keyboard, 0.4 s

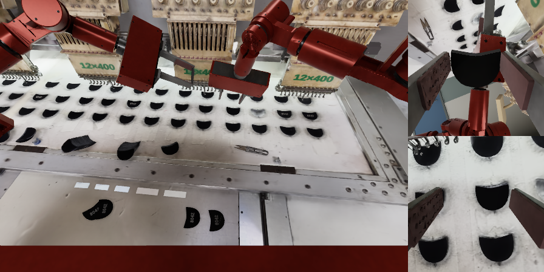R 94 456 536, -3 90 44, 97 13 -19, 67. L -44 314 465, 84 53 14, 8 -36 93, 50. Base. Head 0 52. Camera 534, 0 78 62, 100 0 0

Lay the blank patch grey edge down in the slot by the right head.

R> a58 r9 s34 k11 e13 j31 x1 L> x3
